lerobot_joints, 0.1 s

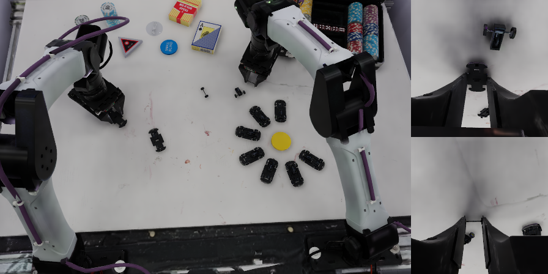R joints 20 144 126 -67 8 51, 457 -133 15, 14 -9 -99, -52 -86 0, 27. L joints -8 119 84 -52 -5 -54, 373 244 16, 8 8 -99, 72 -70 0, 28. Camera -24 28 803, 37 -2 -93, -7 -100 0
{"right_j1.pos": 20.2, "right_j2.pos": 143.7, "right_j3.pos": 126.3, "right_j4.pos": -66.9, "right_j5.pos": 8.3, "right_j6.pos": 50.7, "right_grip.pos": 33, "left_j1.pos": -7.6, "left_j2.pos": 118.7, "left_j3.pos": 83.9, "left_j4.pos": -51.6, "left_j5.pos": -4.7, "left_j6.pos": -53.9, "left_grip.pos": 35}

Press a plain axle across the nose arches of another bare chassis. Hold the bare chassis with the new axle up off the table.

{"right_j1.pos": 21.0, "right_j2.pos": 124.6, "right_j3.pos": 104.5, "right_j4.pos": -54.2, "right_j5.pos": 5.8, "right_j6.pos": 43.5, "right_grip.pos": 0, "left_j1.pos": -10.2, "left_j2.pos": 103.5, "left_j3.pos": 74.5, "left_j4.pos": -44.9, "left_j5.pos": -1.2, "left_j6.pos": -46.6, "left_grip.pos": 0}
